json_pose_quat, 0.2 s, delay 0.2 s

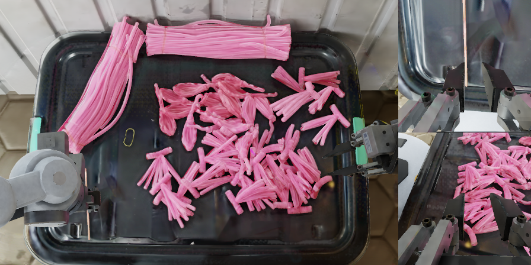R 346 -185 152, -13 75 -64, 99 17 0, 30. L 289 259 59, 6 -2 -100, 9 -100 3, 21. Camera 95 48 1150, 30 0 -95, -1 -100 0
{"right": {"position": [0.346, -0.185, 0.152], "rotation": [0.322, -0.584, -0.694, -0.273], "gripper": 0.030}, "left": {"position": [0.289, 0.259, 0.059], "rotation": [0.013, 0.999, 0.043, 0.031], "gripper": 0.021}}

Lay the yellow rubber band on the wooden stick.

{"right": {"rotation": [0.322, -0.583, -0.694, -0.273]}, "left": {"position": [0.339, 0.234, 0.072], "rotation": [0.014, 0.997, -0.006, 0.081], "gripper": 0.030}}
